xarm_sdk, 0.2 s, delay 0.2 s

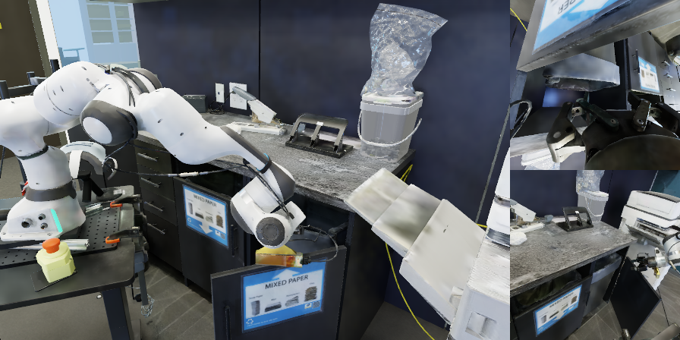R 674 -133 -124, 39 77 -51, -90 43 -4, 88. Camera 315 -1036 493, 26 88 -39, 96 -28 0
arm.set_servo_cartesian([673.9, -132.8, -124.4, -175.7, 59.1, -111.8])
arm.set_gripper_position(850)

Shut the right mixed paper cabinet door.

arm.set_servo_cartesian([641.0, -187.1, -125.7, -178.7, 53.5, -109.9])
